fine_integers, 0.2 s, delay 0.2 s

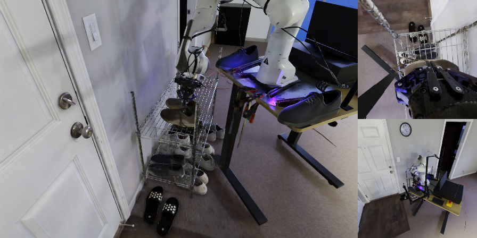R 409 -211 -154, 25 14 -96, 70 -71 8, 6. Camera 827 752 570, -29 -73 -62, -93 37 0
40936,-21079,-15380,-28383,-11775,-4493,553

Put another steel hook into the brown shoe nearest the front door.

38136,-22684,-15347,-28506,-12141,-4383,0
